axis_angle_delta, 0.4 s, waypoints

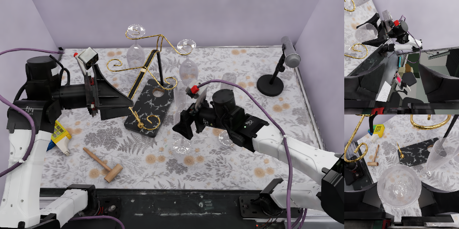R 242 -12 198, 44 81 -38, 82 -53 -19, 75. L 160 126 411, 23 -96 -17, -31 -24 92, 91. Camera -190 3 940, 52 2 -85, 0 -100 -2

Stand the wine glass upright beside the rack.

right position: 1.2 0.5 -2.9; rotation: -0.43 -0.88 -0.21 10.7; gripper: 3.5
left position: 0.0 0.0 0.0; gripper: 9.1
